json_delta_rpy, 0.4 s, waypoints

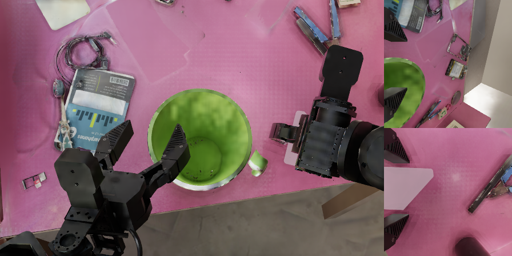R 354 -183 10, 18 -9 -98, -43 -90 1, 83. L 395 64 105, 73 -43 -53, -31 -90 30, 75. Camera 158 48 1026, 24 -4 -97, -17 -99 0

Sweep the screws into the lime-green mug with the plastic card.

{"right": {"position": {"x": 0.8, "y": -0.7, "z": 21.9}, "rotation": {"roll": 0.0, "pitch": -0.4, "yaw": -0.1}, "grip": 1.00}, "left": {"position": {"x": 2.0, "y": 2.8, "z": 36.4}, "rotation": {"roll": -0.2, "pitch": -0.8, "yaw": 0.1}, "grip": 1.00}}
